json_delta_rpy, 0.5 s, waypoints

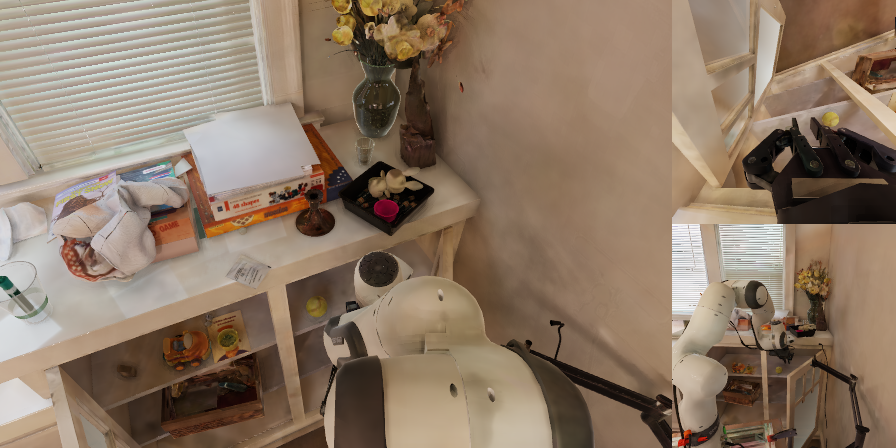R 533 -421 -158, 21 -26 -94, 56 82 -10, 29. Camera 150 3 749, 54 -43 -72, -62 -79 0

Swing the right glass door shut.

{"arm": {"position": {"x": -83.4, "y": -69.3, "z": 88.1}, "rotation": {"roll": -0.8, "pitch": 13.7, "yaw": -7.0}, "grip": 0.00}}
